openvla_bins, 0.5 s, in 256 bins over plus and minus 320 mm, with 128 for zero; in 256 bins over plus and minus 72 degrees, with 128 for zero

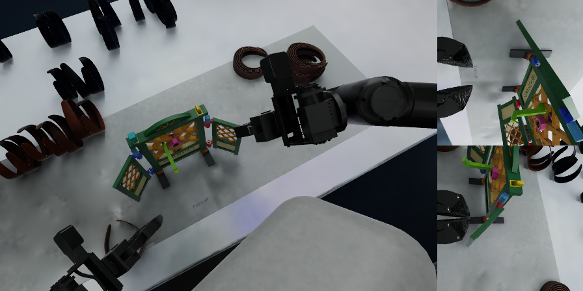R 52 -38 671, -44 4 90, 85 -30 43, 0. L -168 203 706, 40 -39 83, 64 -53 -56, 27. Camera 872, 0 -38 -93

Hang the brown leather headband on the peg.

128 128 128 128 128 128 0 118 143 130 111 110 152 77
